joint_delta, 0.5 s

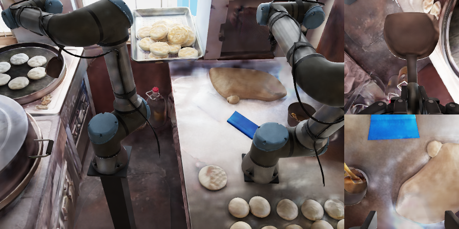R joints -82 -71 -109 -86 90 -126, 384 -393 304, 4 4 -100, 72 69 6, 86. L joints -39 -98 -94 -77 79 -100, 485 625 246, 15 -9 -99, 49 87 -1, 17. Camera -788 1 1102, 70 5 -71, 7 -100 0

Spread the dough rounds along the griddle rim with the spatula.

R500500500500500500501 L593379591632418275483
